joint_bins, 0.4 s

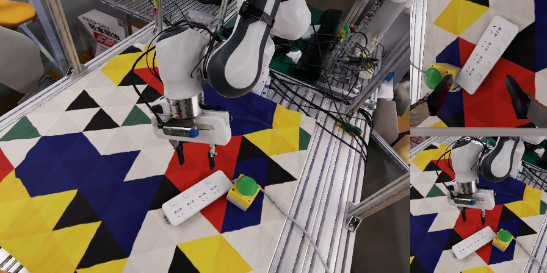R joints -7 6 8 -139 49 150 -5, 524 46 144, 21 40 -89, 18 -91 -36, 79. Camera 824 173 691, -56 -22 -80, -50 86 12

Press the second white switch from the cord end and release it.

128 129 128 129 128 127 129 254
